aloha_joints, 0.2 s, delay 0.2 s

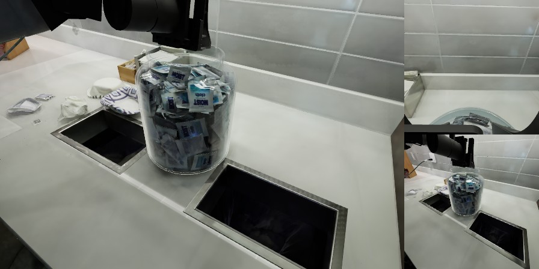R joints -35 132 146 -31 -37 -11, 554 -276 267, 97 4 -23, 5 -100 2, 60. Camera 169 -568 406, 64 45 -62, 58 -81 2
[-0.615, 2.300, 2.545, -0.536, -0.638, -0.192, 0.82]

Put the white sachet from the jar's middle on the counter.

[-0.599, 2.324, 2.588, -0.522, -0.615, -0.219, 0.84]
